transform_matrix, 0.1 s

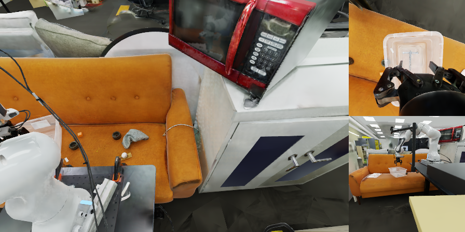R 353 480 276, -21 -6 -98, -28 96 0, 86. Camera -111 -371 1088, 62 -2 -78, -2 -100 0
matrix: -0.938 -0.280 -0.206 0.353 -0.274 0.960 -0.060 0.480 0.215 0.000 -0.977 0.276; gripper: 0.086

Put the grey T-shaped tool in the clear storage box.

matrix: -0.938 -0.280 -0.204 0.354 -0.274 0.960 -0.057 0.481 0.212 0.002 -0.977 0.274; gripper: 0.087
